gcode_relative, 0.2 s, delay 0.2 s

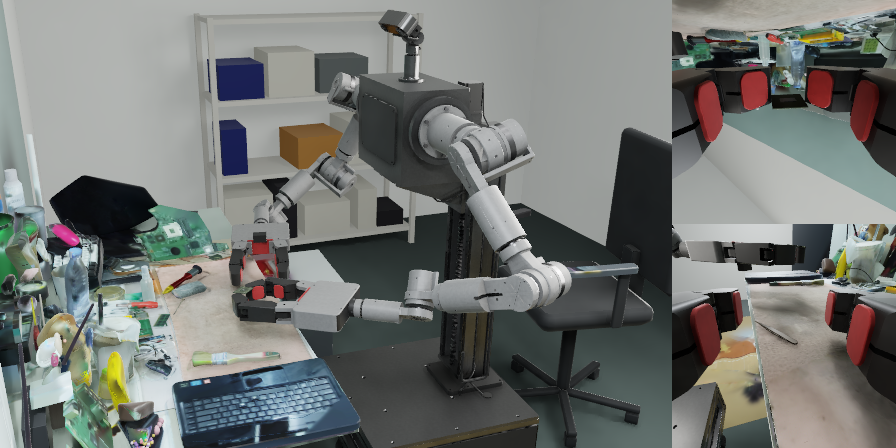R 492 -53 45, 23 97 -12, 97 -24 -2, 106. L 585 160 97, 80 -59 -5, 60 80 6, 6. Base. Camera 837 1703 850, -29 -89 -34, -95 31 0

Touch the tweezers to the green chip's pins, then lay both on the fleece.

T1 G91 G1 X0.9 Y0.5 Z-1.7 A0.0 B0.0 C0.0 S105.9
T2 G91 G1 X0.0 Y0.0 Z0.0 A0.0 B0.0 C0.0 S0.1
